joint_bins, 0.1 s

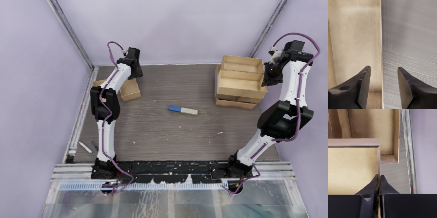R joints -25 108 113 -68 -4 -13, 387 -481 217, 45 -13 -88, -20 -98 5, 3. L joints -13 132 119 -42 -17 -25, 555 214 102, 60 17 -78, 29 -96 2, 42. Camera -113 16 856, 49 2 -87, 0 -100 -3

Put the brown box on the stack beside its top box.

125 134 131 130 128 127 0 128 128 128 128 128 128 122
